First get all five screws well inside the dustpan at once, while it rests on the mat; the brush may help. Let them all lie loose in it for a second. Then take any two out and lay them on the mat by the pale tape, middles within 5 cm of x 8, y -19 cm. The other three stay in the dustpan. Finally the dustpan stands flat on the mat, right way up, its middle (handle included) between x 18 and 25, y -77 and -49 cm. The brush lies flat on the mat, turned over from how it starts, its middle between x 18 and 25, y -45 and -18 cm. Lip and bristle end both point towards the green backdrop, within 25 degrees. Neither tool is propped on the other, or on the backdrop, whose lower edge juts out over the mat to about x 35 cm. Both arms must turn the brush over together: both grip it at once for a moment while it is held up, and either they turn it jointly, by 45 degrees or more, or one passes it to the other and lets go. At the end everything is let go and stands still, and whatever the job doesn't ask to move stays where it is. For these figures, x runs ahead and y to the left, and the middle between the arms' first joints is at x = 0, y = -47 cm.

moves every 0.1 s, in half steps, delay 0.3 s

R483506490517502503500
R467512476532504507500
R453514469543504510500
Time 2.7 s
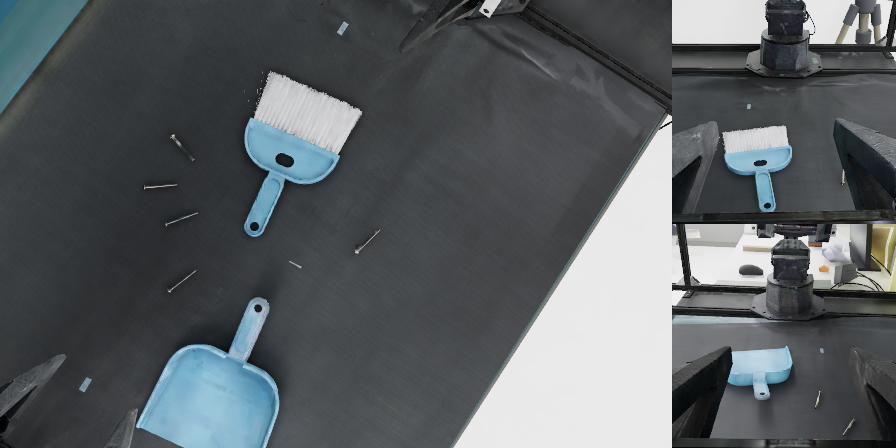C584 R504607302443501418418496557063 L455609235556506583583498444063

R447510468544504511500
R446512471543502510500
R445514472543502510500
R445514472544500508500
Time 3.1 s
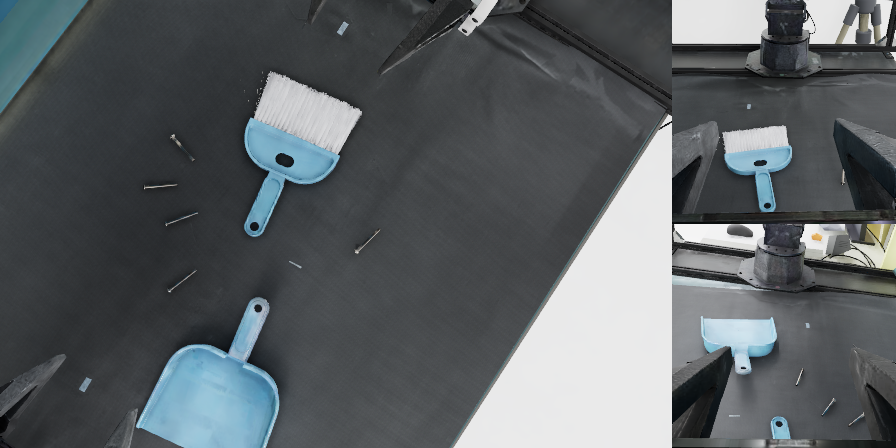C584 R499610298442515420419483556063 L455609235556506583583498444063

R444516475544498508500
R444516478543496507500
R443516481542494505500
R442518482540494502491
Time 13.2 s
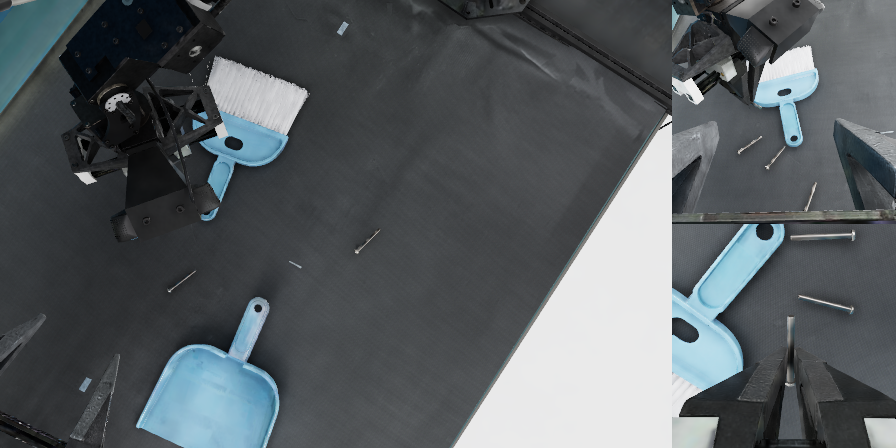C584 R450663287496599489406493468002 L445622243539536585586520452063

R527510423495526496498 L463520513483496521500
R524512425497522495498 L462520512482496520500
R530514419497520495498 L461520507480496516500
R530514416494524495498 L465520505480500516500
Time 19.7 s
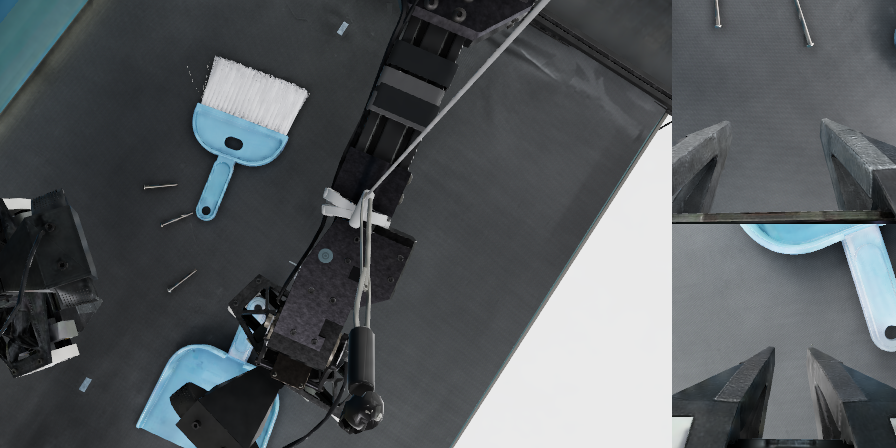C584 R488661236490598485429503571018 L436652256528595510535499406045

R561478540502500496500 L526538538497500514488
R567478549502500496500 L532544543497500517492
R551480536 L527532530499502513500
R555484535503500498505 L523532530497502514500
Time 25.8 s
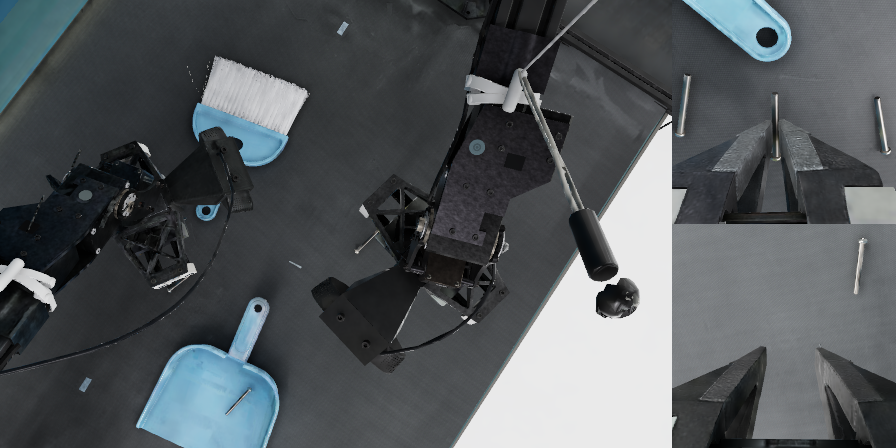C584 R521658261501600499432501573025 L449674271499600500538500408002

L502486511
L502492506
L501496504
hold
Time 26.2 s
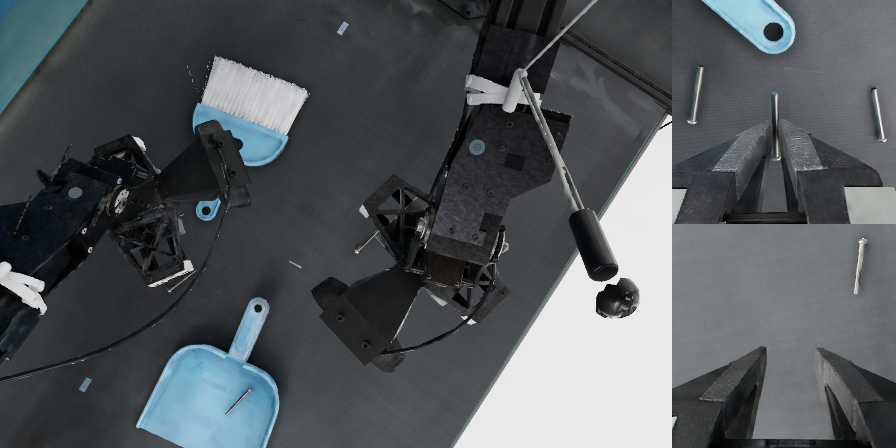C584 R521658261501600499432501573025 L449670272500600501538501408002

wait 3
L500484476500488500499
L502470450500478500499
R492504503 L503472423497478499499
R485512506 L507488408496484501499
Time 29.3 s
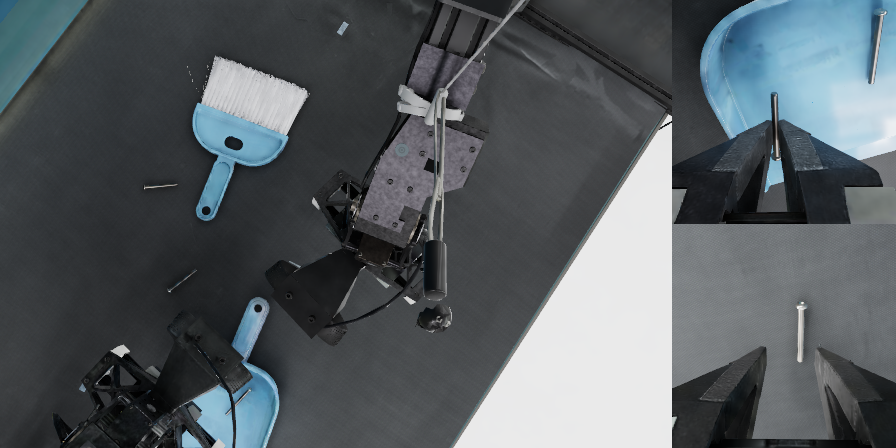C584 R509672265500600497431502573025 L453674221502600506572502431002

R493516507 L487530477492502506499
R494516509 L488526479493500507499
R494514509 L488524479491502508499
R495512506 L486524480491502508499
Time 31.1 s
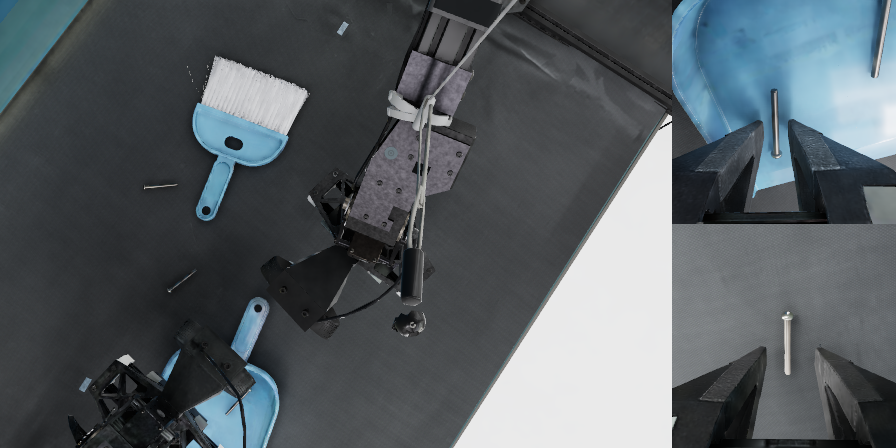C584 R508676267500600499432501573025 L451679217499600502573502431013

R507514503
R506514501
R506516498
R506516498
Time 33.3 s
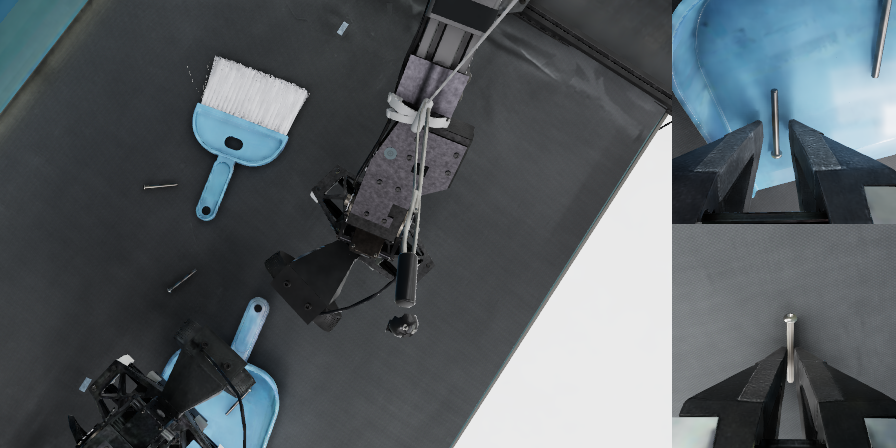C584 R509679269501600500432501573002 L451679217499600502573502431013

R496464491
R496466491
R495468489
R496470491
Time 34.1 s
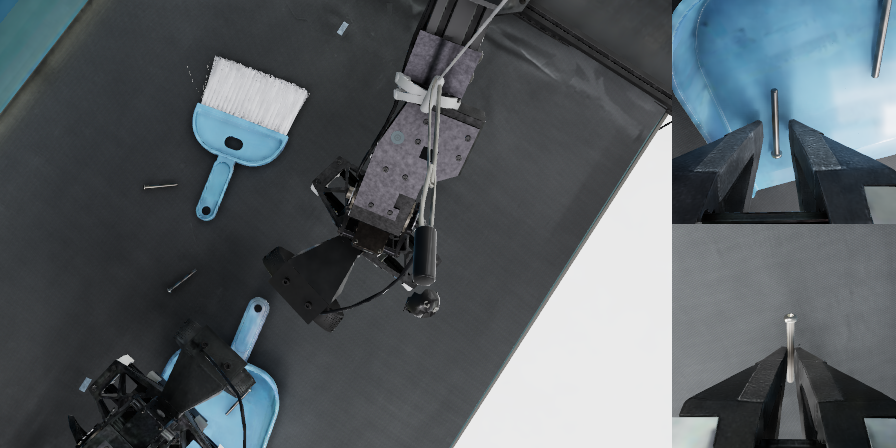C584 R509672269501600500432501573002 L451679217499600502573502431013

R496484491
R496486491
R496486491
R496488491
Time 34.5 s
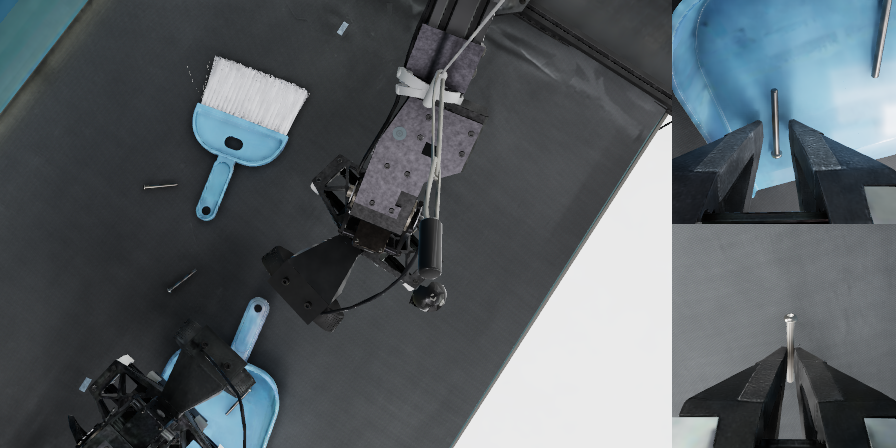C584 R509670269501600500432501573002 L451679217499600502573502431013

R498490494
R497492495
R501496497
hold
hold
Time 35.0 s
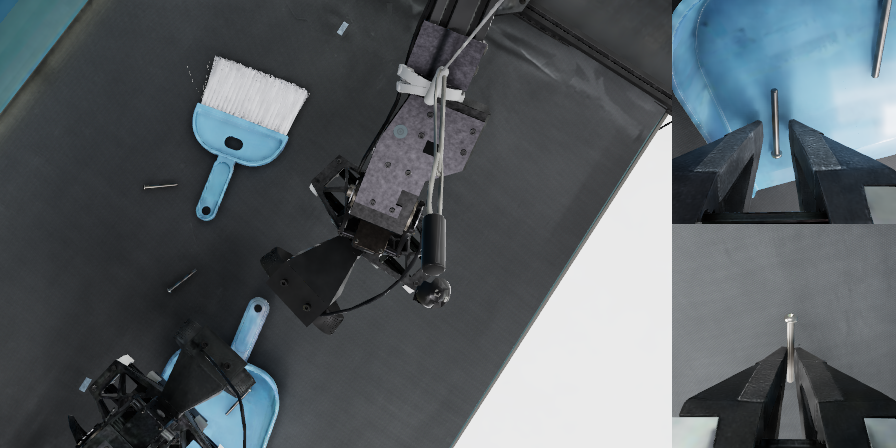C584 R509669268501600499432501573002 L451679217499600502573502431013

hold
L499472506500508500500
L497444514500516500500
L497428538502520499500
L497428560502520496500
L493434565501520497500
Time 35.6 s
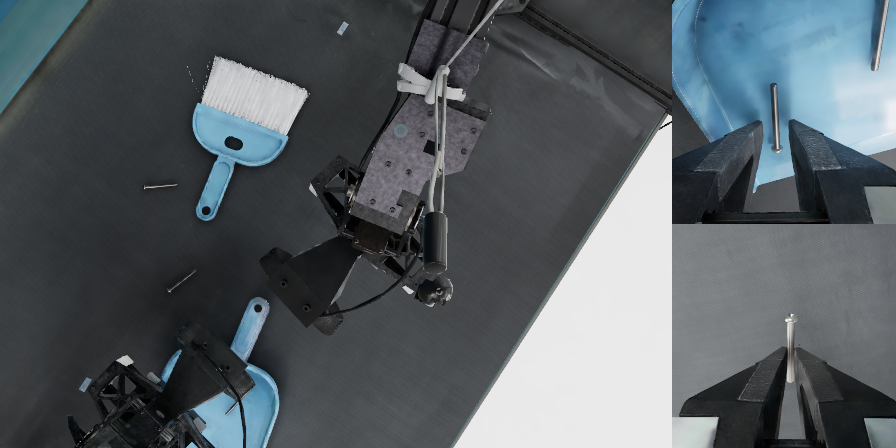C584 R508668268500600499432501573002 L451677217498600501570502429013

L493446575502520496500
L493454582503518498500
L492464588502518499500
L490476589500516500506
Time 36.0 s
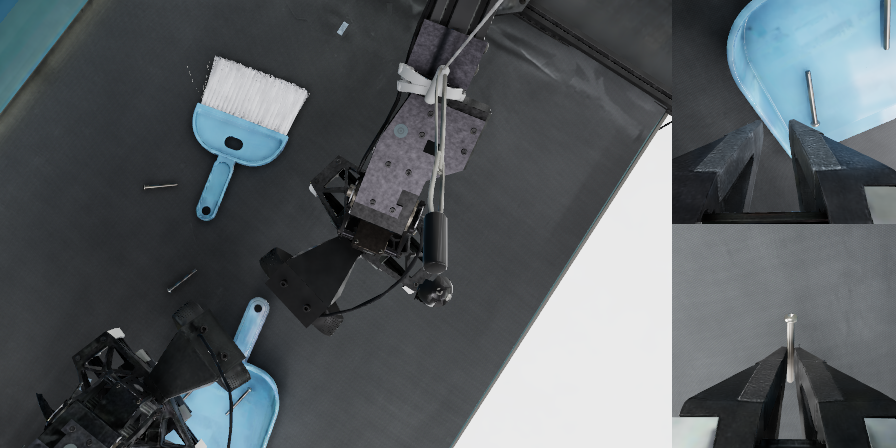C584 R508668268500600499432501573002 L450667225498600500559501420013

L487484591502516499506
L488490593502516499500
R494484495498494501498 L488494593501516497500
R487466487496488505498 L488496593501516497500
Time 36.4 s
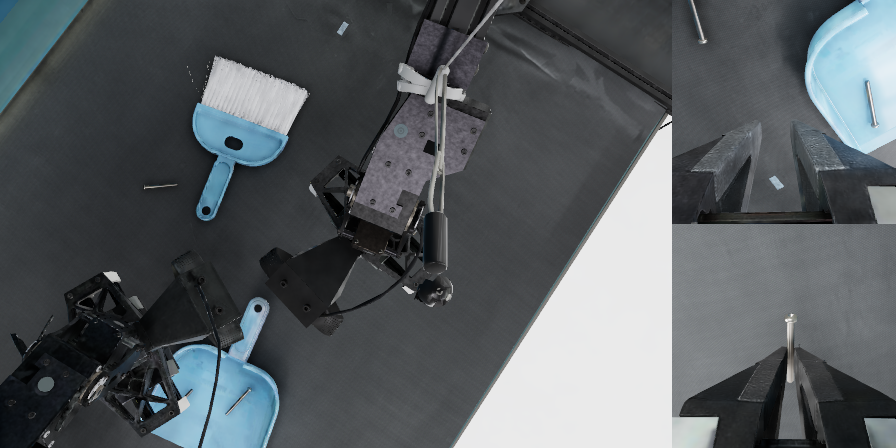C584 R508668268500600499432501573002 L448662239498600500549501413017

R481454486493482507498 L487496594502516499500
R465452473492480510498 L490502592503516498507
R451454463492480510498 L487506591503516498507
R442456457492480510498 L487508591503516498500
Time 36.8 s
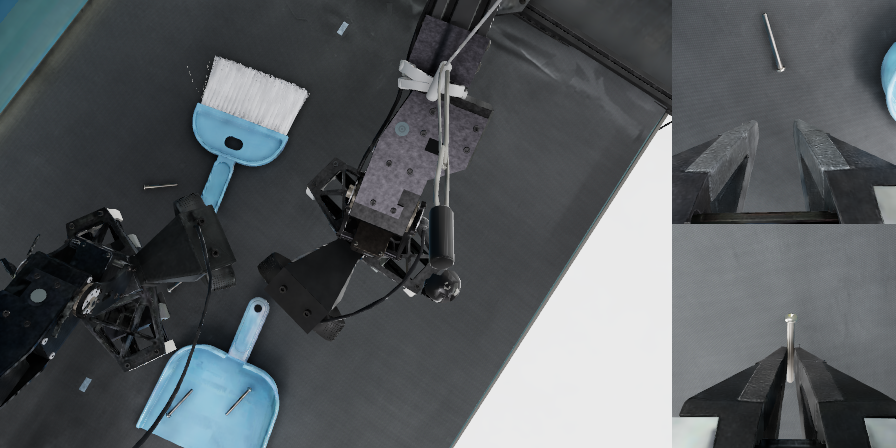C584 R507665267499600497429501570002 L446663253498600499539500408019

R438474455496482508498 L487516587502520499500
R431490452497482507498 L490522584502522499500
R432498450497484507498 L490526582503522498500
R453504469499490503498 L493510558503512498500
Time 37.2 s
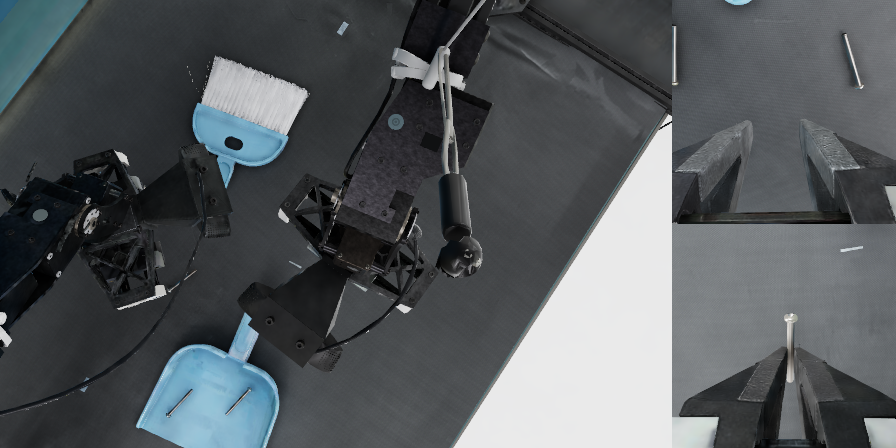C584 R500655259493599490420501560002 L444666268498600499528499404025

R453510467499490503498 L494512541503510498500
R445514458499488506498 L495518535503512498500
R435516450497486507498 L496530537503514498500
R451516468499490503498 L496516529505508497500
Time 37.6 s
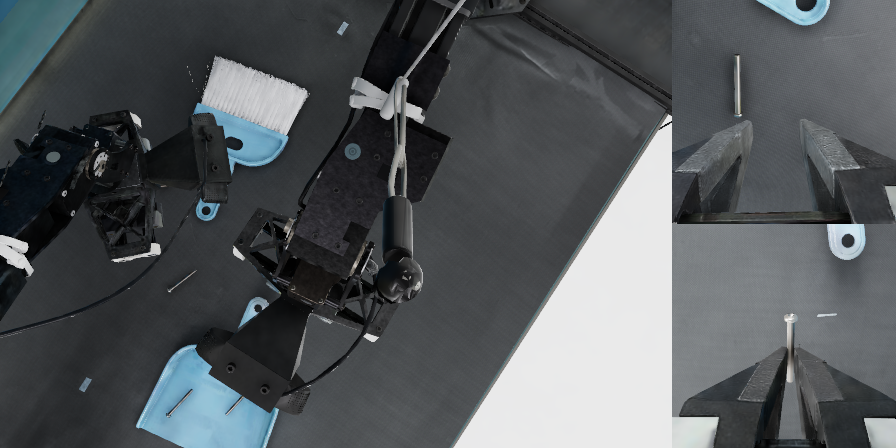C584 R491652252490599486415499553002 L443672278498600498517498402025

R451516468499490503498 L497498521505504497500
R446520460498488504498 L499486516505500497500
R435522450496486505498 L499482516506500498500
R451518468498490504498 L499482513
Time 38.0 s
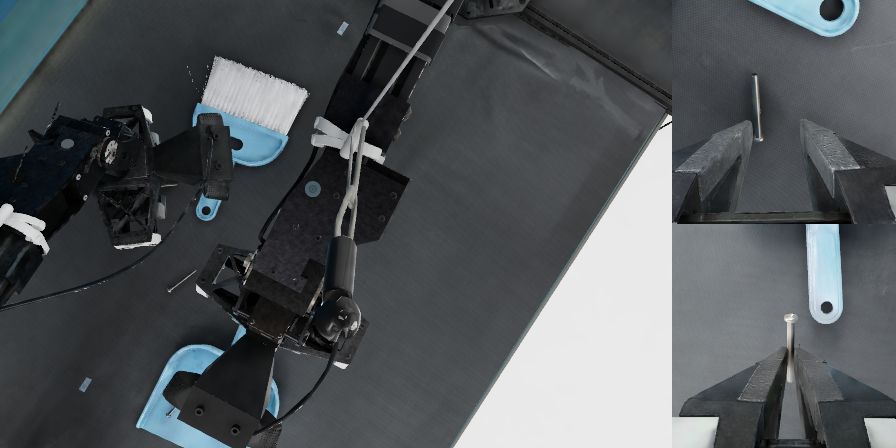C584 R482653244488598483411497546002 L443678281498600497510497401025

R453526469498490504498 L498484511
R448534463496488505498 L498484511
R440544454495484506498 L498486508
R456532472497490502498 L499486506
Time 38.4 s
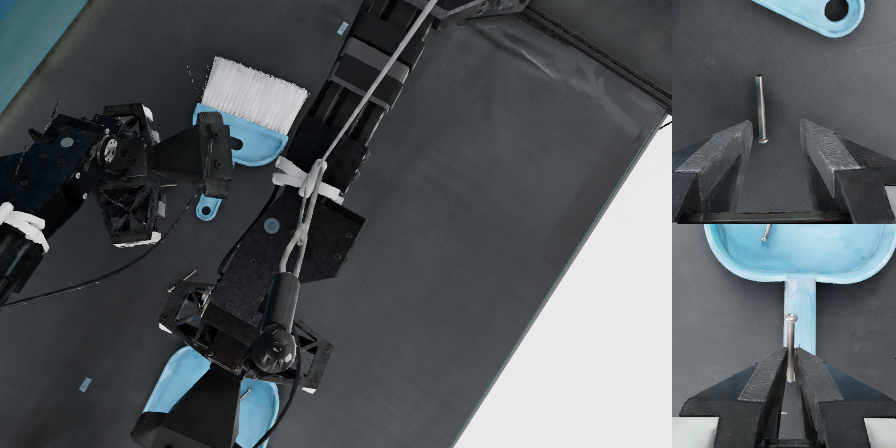C584 R474655237486597480408494539002 L443678282498600498510498401025

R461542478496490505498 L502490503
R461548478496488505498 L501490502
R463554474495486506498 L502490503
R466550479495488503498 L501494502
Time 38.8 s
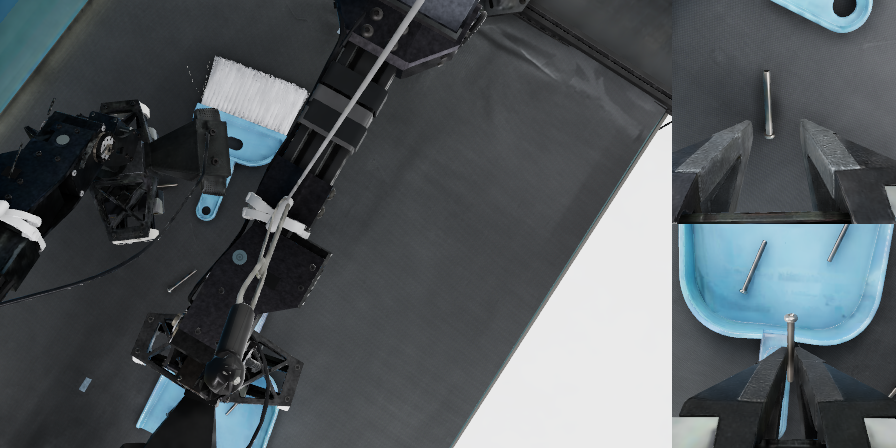C584 R466660230484596476405492532002 L442677283499600498510499401025

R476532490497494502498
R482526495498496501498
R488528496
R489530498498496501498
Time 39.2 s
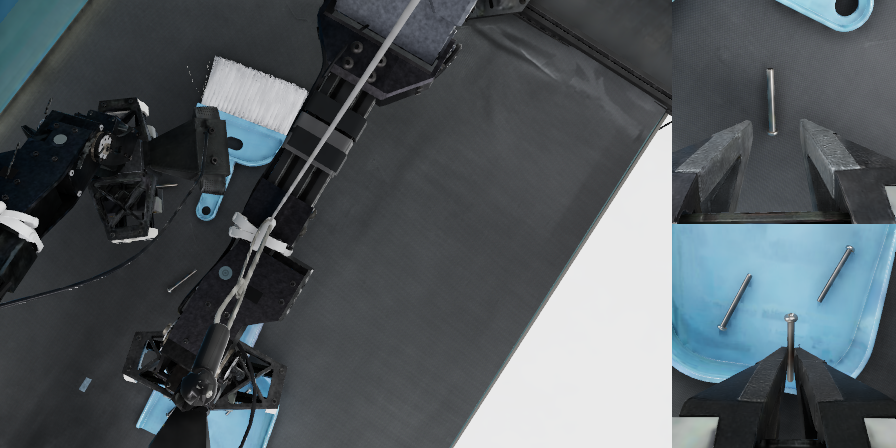C584 R462667226483595473404489524002 L442676283499600499510500401025

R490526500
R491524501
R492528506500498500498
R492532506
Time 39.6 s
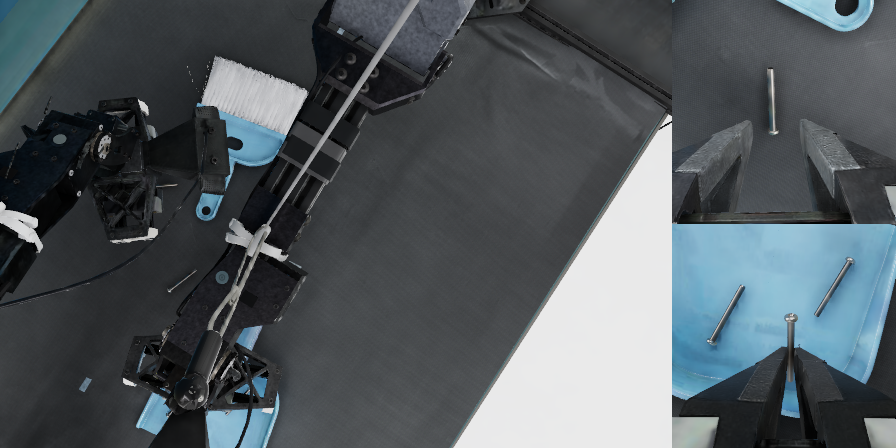C584 R460671224482594471403488522002 L442676283499600500510500401025

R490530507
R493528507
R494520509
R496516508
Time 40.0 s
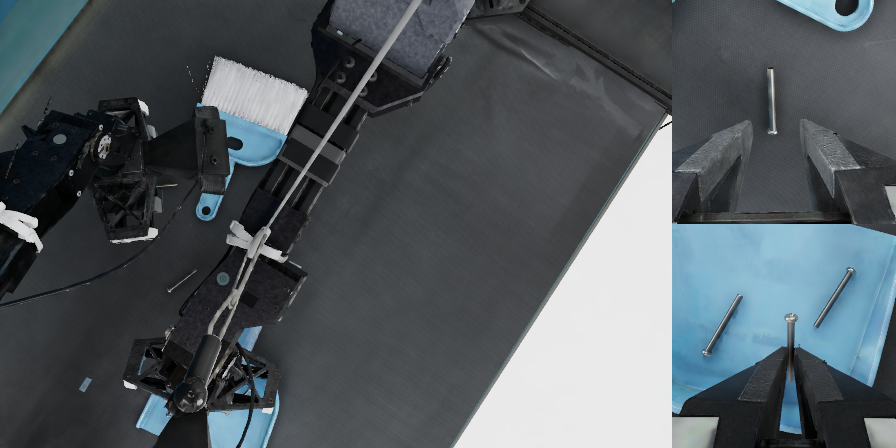C584 R460673223481593470403487521002 L442676283499600500510500401025

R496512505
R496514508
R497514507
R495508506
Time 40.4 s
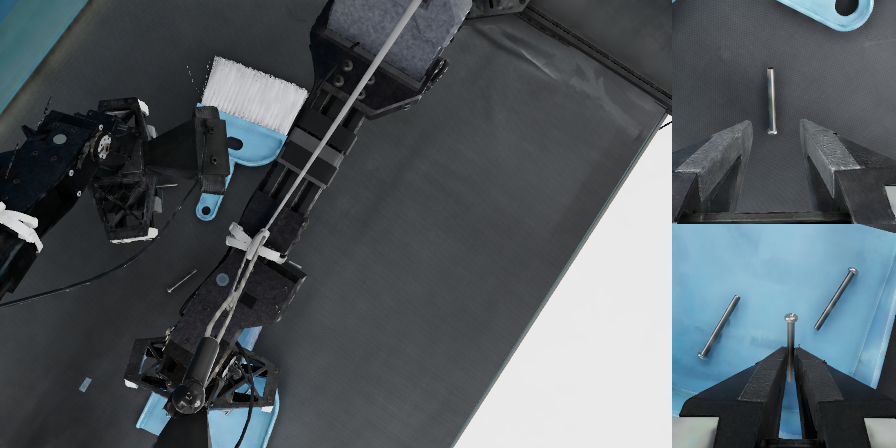C584 R459674223481594470403487521002 L442676283499600500510500401025

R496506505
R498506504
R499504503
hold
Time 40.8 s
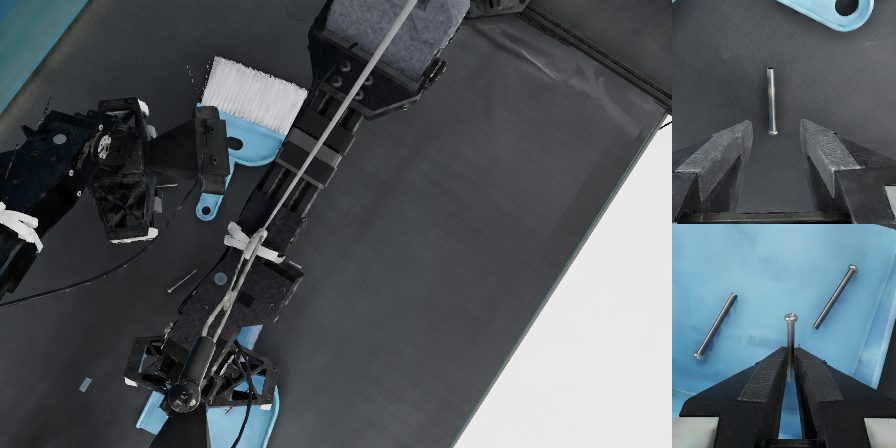C584 R459676224482594470403488521002 L442676283499600500510500401025

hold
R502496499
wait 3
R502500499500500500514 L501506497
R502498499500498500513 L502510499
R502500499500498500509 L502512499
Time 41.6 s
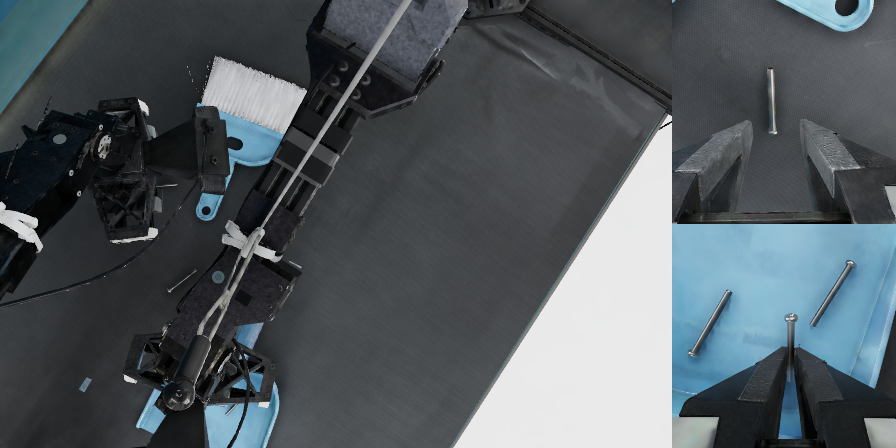C584 R459676224482594471403488521002 L442676283499600500510500401025

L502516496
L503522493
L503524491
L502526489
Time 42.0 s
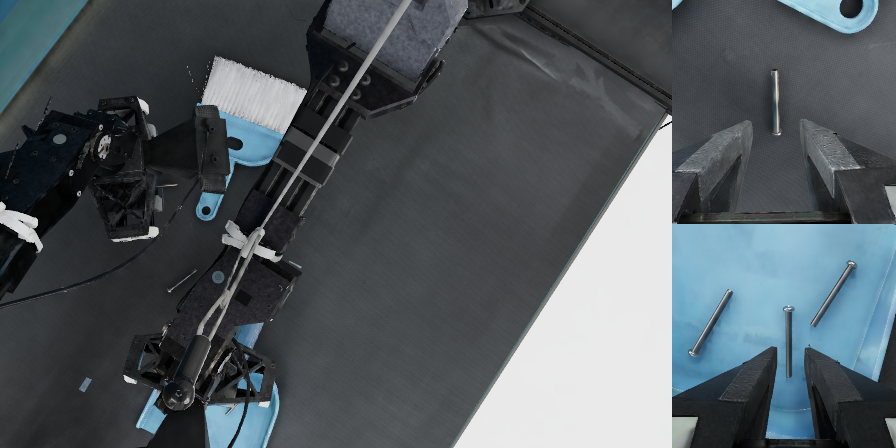C584 R459676224482594471403488520014 L443676284499600501510501401025

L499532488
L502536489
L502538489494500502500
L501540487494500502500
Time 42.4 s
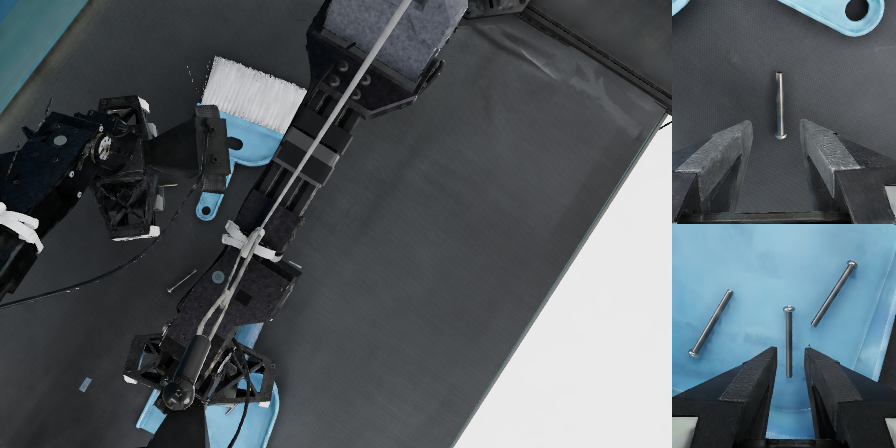C584 R459676224482594471403488520014 L443676284500600502510502401025

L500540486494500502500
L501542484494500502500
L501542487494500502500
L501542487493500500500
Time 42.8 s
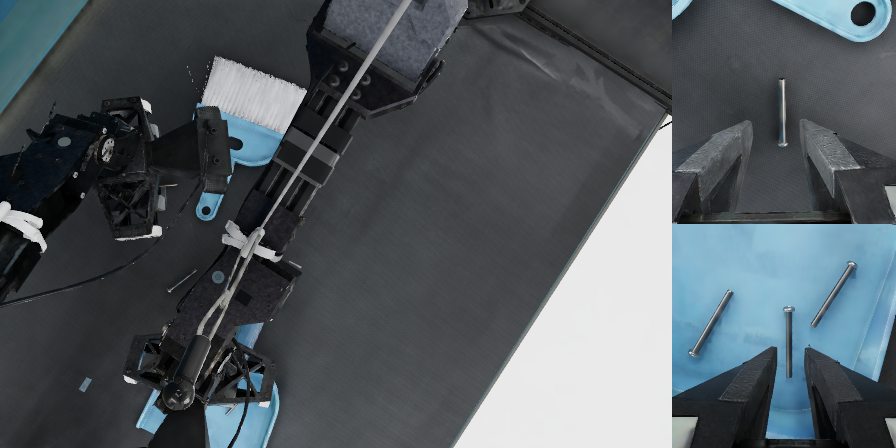C584 R459676224482594470403488520014 L443678285500600503510503401025

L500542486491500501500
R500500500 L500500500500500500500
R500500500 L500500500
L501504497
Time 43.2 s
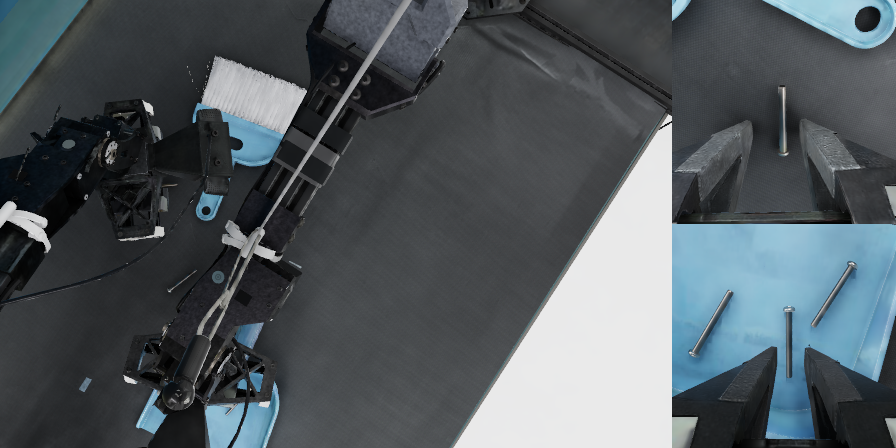C584 R459676224482594470403488520014 L443680285500600503511503401025

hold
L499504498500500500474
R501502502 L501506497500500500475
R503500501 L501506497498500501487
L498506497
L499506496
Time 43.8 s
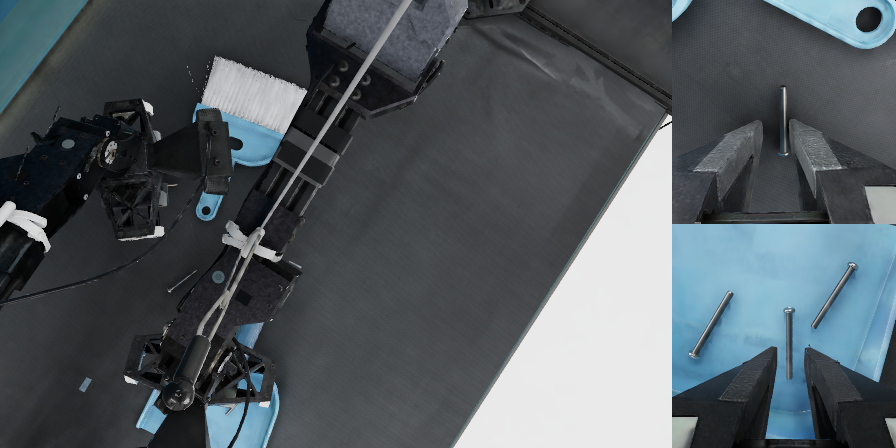C584 R459676224482594470403488520014 L443680285500600503511503401008

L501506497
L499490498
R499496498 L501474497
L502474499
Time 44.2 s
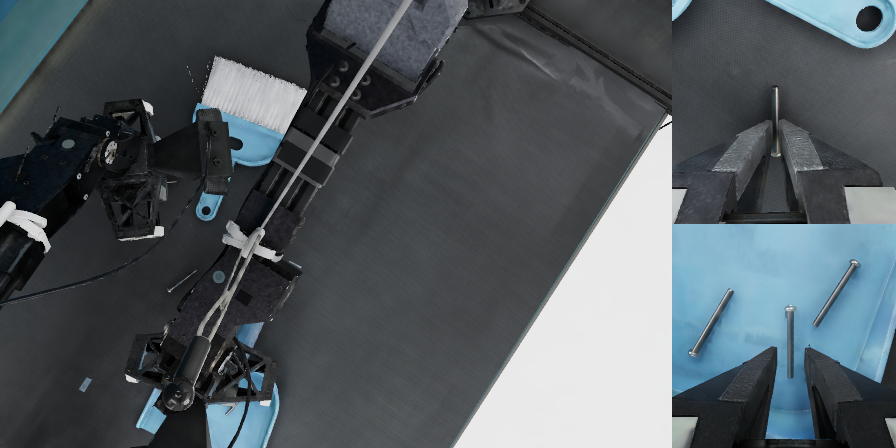C584 R459677224482594471403488520014 L443680285500600503510503401002

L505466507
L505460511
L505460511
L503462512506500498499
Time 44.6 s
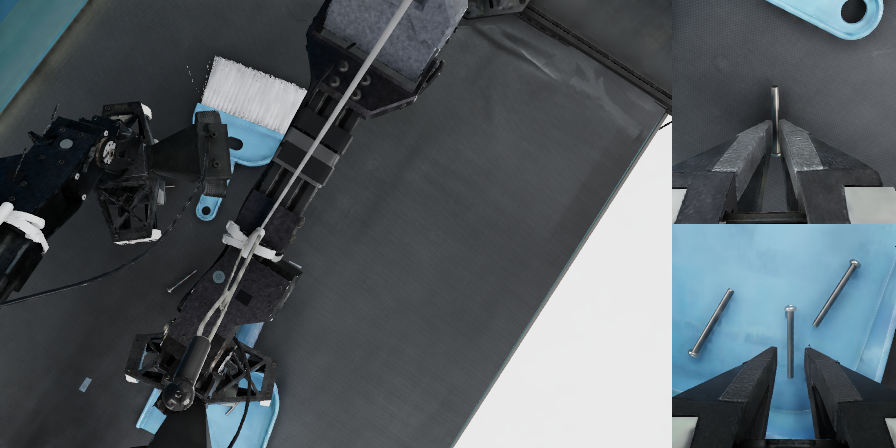C584 R459677224482594471403488520014 L442679283499600500510500401002

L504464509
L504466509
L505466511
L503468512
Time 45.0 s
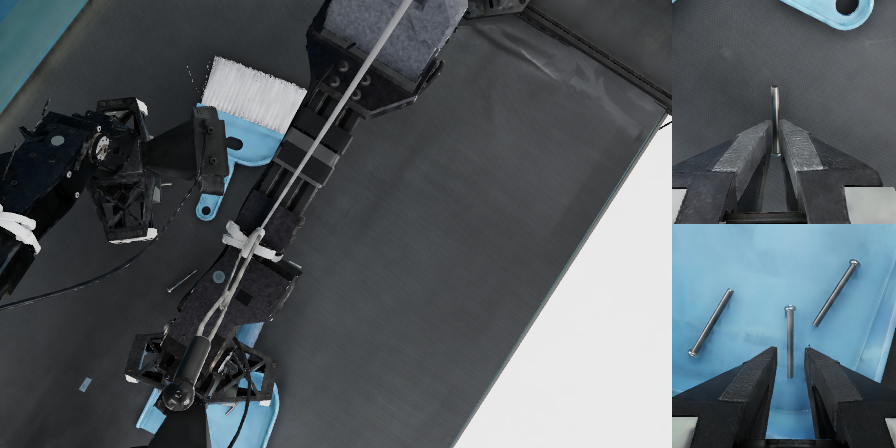C584 R459677224482594471403488520014 L442675283499600500510500401002

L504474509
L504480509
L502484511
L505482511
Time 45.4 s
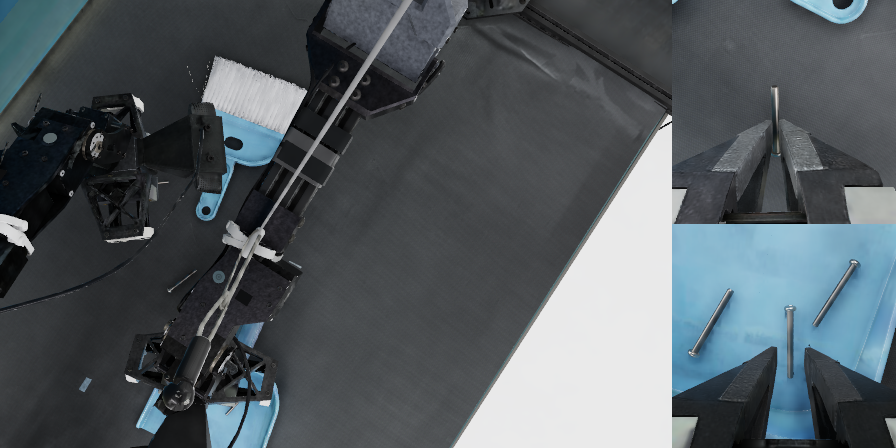C584 R459677224482594471403488520014 L442672283499600501510501401002

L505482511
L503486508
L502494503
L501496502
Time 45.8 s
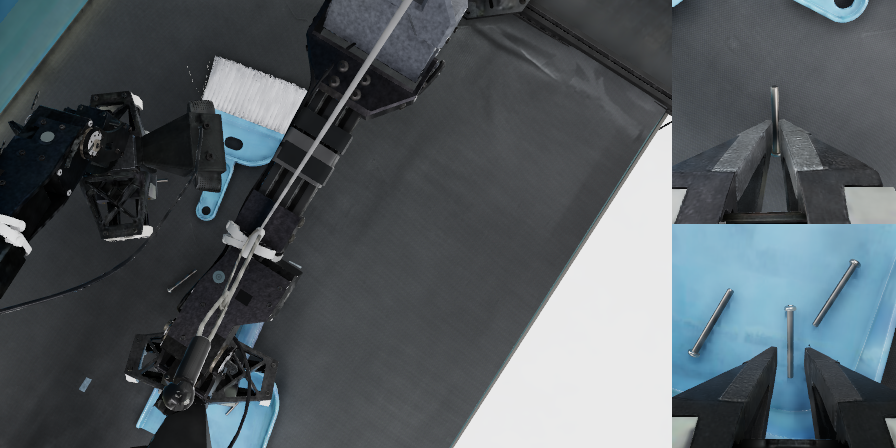C584 R459677224482594471403488520014 L443671284500600501510501401002

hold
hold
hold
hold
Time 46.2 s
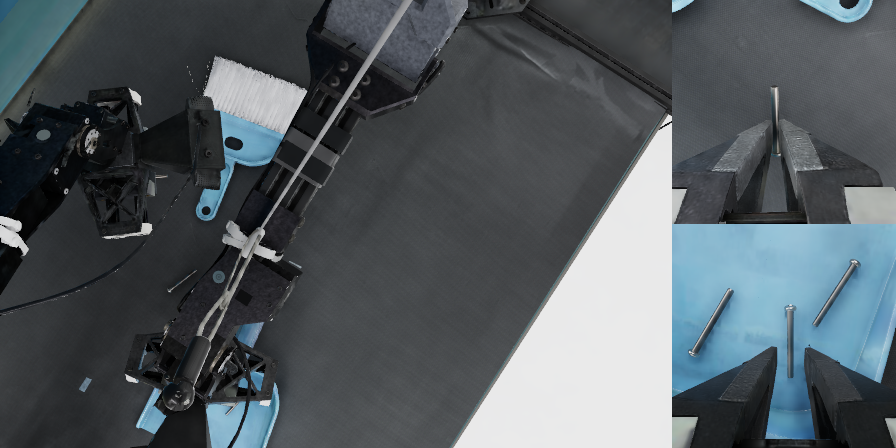C584 R459677224482594471403488520014 L443670284500600503510503401002

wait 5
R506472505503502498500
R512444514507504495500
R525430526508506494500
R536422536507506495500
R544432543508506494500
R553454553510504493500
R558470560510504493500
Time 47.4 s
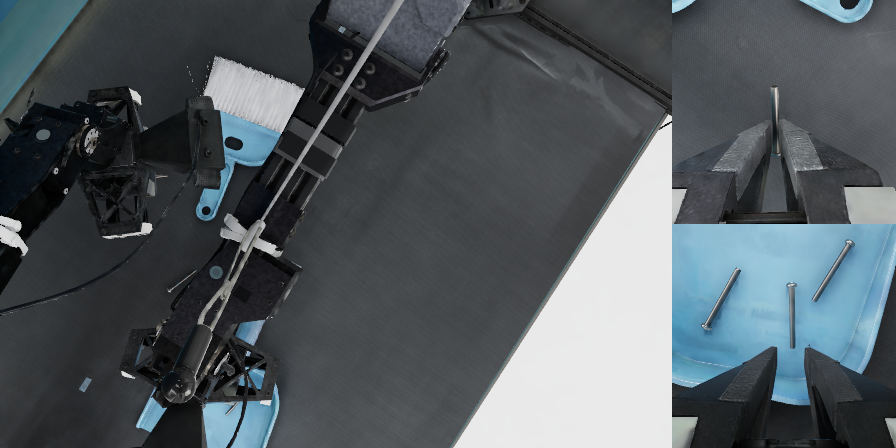C584 R461669228484595475403490522014 L443670285500600503510503401002

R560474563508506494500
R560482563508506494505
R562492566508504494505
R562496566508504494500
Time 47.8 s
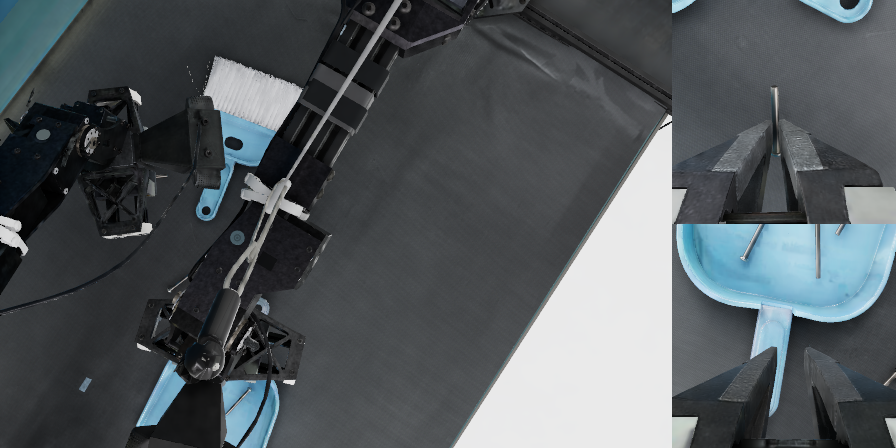C584 R469660236487597479403493525014 L443670285500600503510503401002

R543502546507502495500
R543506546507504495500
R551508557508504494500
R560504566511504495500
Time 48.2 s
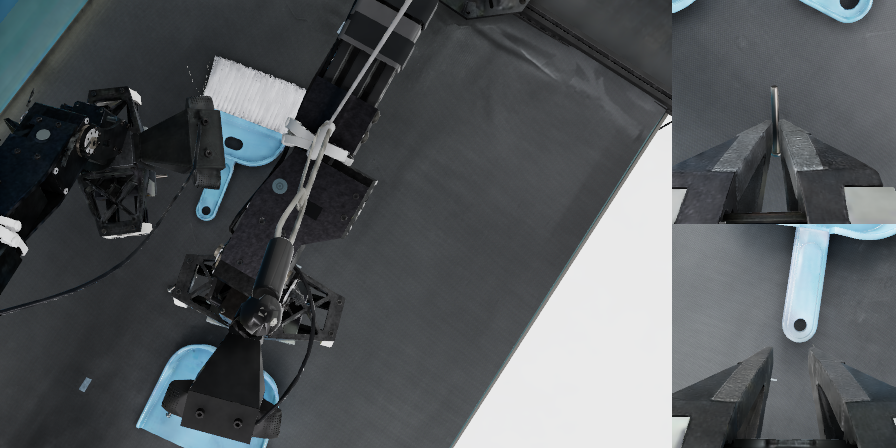C584 R479657246489598482404494527018 L443670285500600503510503401002

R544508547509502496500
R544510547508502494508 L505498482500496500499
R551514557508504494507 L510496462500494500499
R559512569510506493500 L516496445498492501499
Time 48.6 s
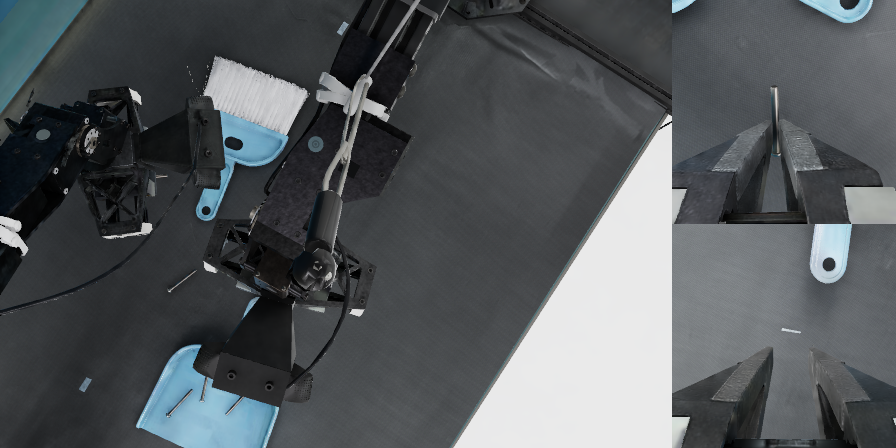C584 R486655254491598485405496529018 L443670285500600503510503401002

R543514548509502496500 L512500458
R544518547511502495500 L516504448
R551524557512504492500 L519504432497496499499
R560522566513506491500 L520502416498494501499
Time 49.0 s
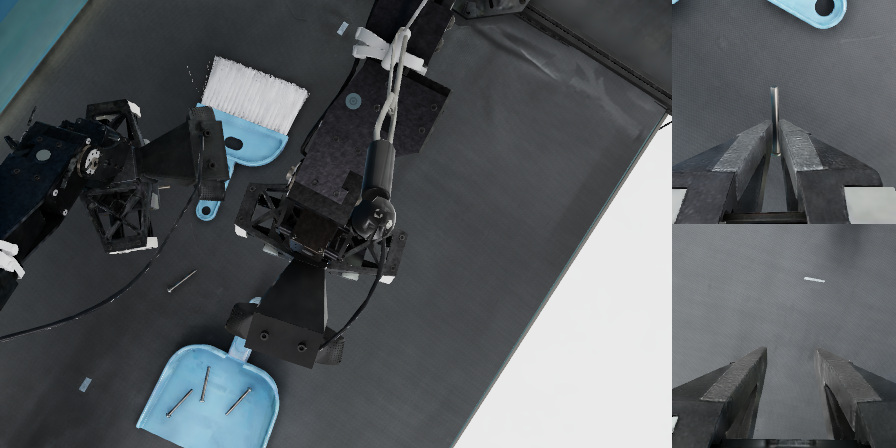C584 R494654263493599488405497531025 L445668280500600504515504401002

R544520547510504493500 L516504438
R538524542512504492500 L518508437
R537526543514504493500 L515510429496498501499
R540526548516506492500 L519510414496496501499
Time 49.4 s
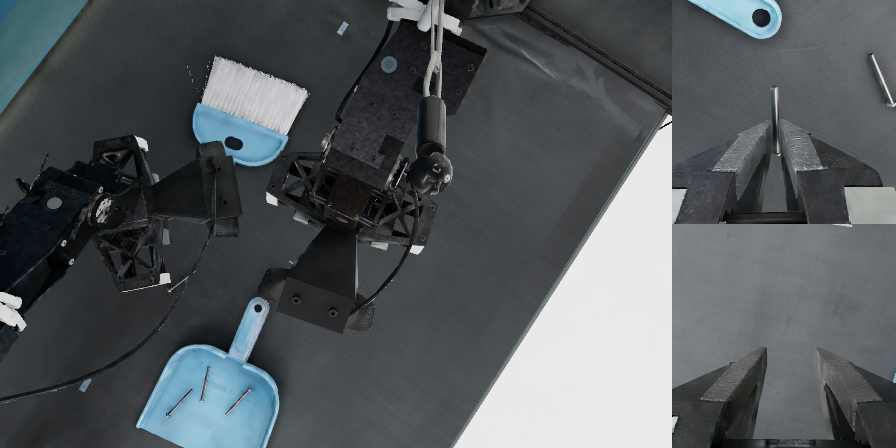C584 R501654271495600491406498534025 L448667270501600504518504402002

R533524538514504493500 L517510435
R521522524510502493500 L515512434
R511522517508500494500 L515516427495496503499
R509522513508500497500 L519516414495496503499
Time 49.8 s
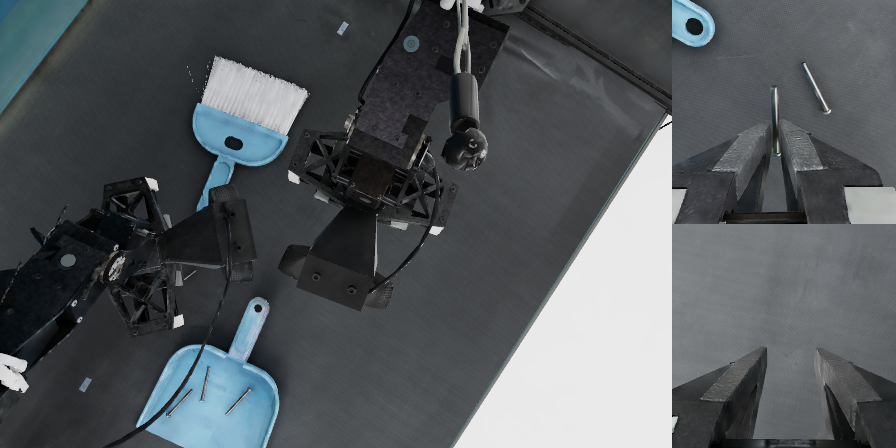C584 R506655276498600495407500536025 L452666259501600505520504402002

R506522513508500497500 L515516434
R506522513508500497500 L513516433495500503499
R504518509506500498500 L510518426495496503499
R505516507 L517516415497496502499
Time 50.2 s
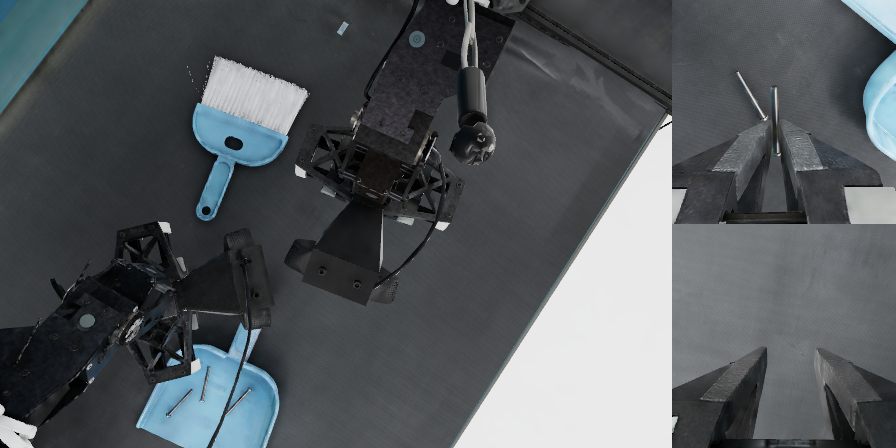C584 R508655277499600496407500537025 L456666248501600505522504402002

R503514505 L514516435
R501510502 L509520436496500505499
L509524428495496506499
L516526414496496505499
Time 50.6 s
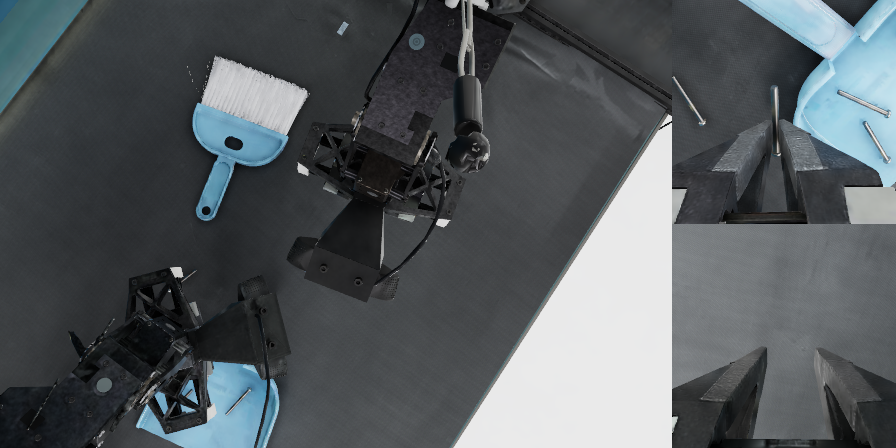C584 R508657278500600498407500537025 L460666237502600505524504403002

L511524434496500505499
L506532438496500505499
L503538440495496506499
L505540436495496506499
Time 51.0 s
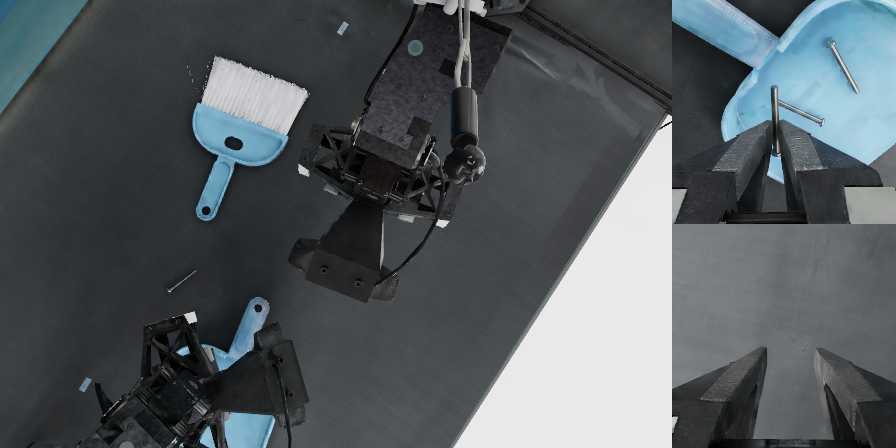C584 R509658279500600499407500537025 L464666226502600505527504404002

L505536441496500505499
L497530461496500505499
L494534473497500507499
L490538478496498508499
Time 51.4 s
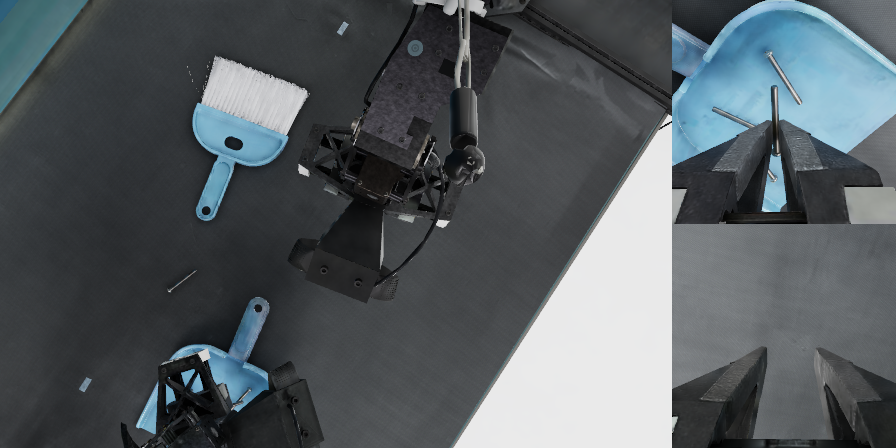C584 R509658279500600499407500537025 L467670217502600505529504404002

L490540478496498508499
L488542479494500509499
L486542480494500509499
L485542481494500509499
